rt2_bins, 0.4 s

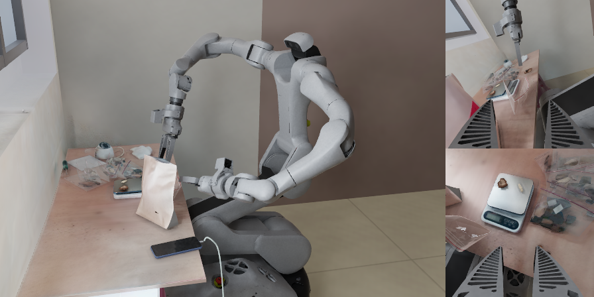R 225 -225 101, 28 14 -95, 15 -98 -10, 64. L 196 106 118, 22 -92 -32, -89 -5 -46, 103. Base. Camera 664 1619 834, -34 -88 -34, -93 36 0

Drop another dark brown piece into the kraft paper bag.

0 117 102 105 114 151 107 117 128 128 128 128 128 128 34 128 128 128
